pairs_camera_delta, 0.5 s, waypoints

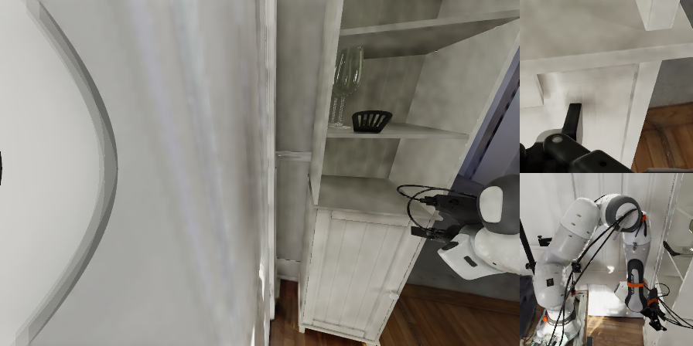R 553 195 525, 31 22 93, 94 10 -33, 88. Camera 704, -3 -92 -38

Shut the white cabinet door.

position x=-31 y=-13 z=-70 rotation rx=+0.7 ry=-0.3 rz=+0.7
